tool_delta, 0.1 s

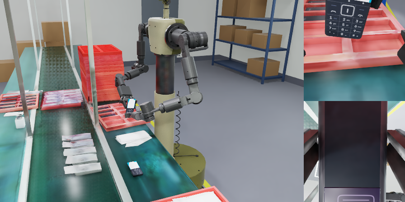R -151 684 1753, 31 42 -85, 89 18 41, 54. L -122 702 1682, -33 28 90, 94 0 34, 76. Base. Camera 849, 0 34 94, 100 0 0

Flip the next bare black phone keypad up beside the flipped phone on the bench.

R496505507502485520489 L500500500500500500501 B500500500
